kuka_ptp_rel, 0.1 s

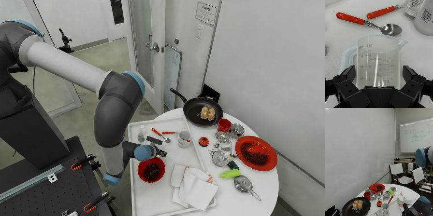R joints -234 19 79 -193 -54 -82, 495 -206 43, 51 29 -81, 50 -87 0, 85. Camera 175 -684 1019, 42 56 -71, 80 -60 0

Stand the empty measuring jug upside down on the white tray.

PTP_REL {A1 0.01, A2 -0.15, A3 0.01, A4 0.56, A5 -0.01, A6 -0.31}
GRIP(74.6)
